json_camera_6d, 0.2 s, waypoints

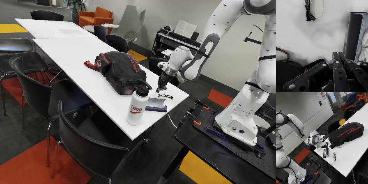R 146 -10 993, -33 70 63, 10 69 -71, 1. Camera 624, 23 -79 -57
{"arm": {"position": [0.146, -0.010, 0.993], "rotation": [0.937, 0.175, 0.303, 0.101, 0.692, -0.714], "gripper": 0.001}}

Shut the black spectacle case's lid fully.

{"arm": {"position": [0.142, -0.006, 0.997], "rotation": [0.934, 0.182, 0.306, 0.098, 0.695, -0.713], "gripper": 0.000}}
